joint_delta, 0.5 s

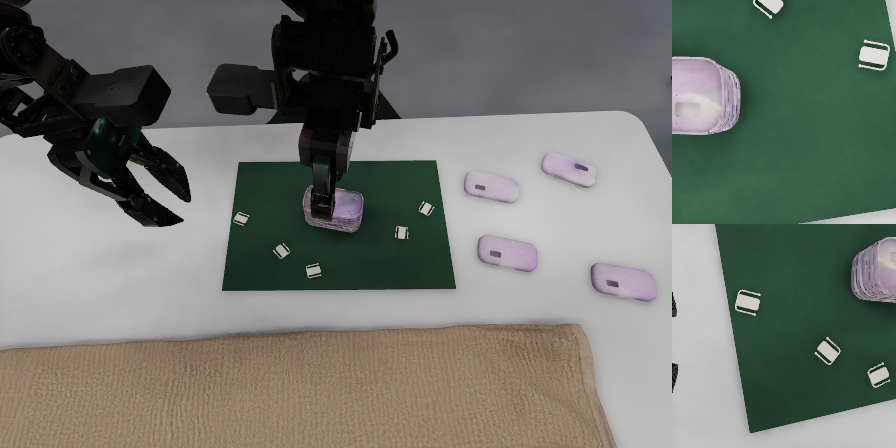R joints -67 -63 80 -111 -27 47 48, 430 -231 83, 6 33 -94, 98 -19 0, 30. L joints -85 10 -104 -96 29 69 -47, 408 -20 60, 0 0 -100, -97 24 0, 59. Camera 715 -23 559, -47 1 -88, 4 100 -1

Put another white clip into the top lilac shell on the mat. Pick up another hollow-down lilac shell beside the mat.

R480543484468473581484499 L456592480439495460478501
